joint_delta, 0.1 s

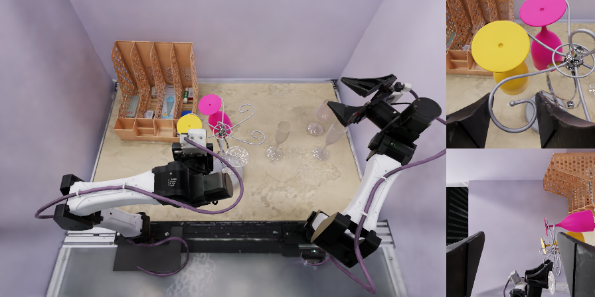R joints -37 63 67 -3 -70 92, 299 -308 438, 84 55 0, -1 2 -100, 88. L joints -84 76 83 -77 -78 -67, 185 93 330, 98 4 -20, 3 -100 -3, 49. Camera -161 11 951, 49 0 -87, 0 -100 0

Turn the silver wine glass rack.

R500501497503499501501 L498494488483475504457
